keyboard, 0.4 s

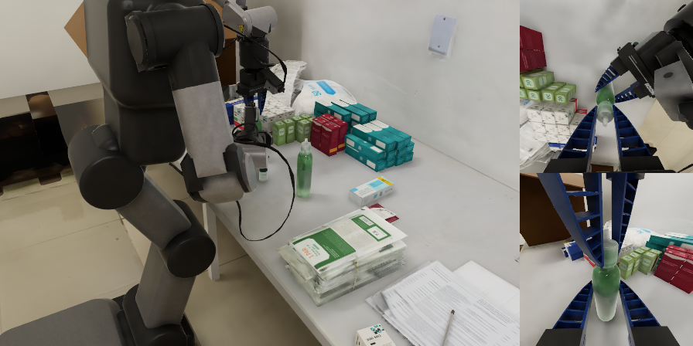R -15 612 1234, 10 21 97, 99 0 -10, 42. L -15 538 1234, 1 100 0, -71 1 -70, 28. Camera 708, 0 53 85, 100 0 0

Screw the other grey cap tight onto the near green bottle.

R> d1 f1 s1 x42 L> f7 e13 x28
